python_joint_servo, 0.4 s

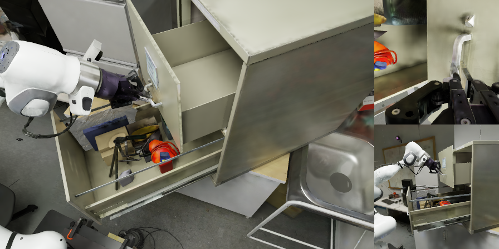R joints -100 -63 47 -108 52 110 83, 555 -151 536, 54 -47 -70, 52 -47 71, 13. Camera 156 -453 1107, 51 22 -83, 39 -92 -1
arm.servo_j([-1.745, -1.094, 0.821, -1.892, 0.912, 1.924, 1.446])
arm.gripper.move(0.013)

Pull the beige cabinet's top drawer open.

arm.servo_j([-1.697, -1.140, 0.775, -1.927, 0.888, 1.881, 1.448])
arm.gripper.move(0.000)
